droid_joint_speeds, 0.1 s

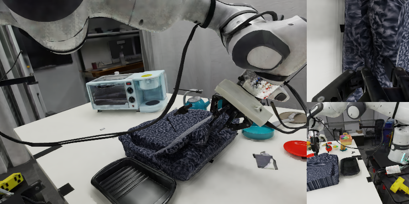R joints -16 66 -21 -55 51 91 -46, 680 -181 103, -4 62 -78, -5 78 62, 29. Camera 168 -477 394, 63 71 -31, 71 -69 -15

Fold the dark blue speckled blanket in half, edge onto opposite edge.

[0.01, -0.02, -0.01, -0.03, 0.00, 0.03, -0.01, 0.66]
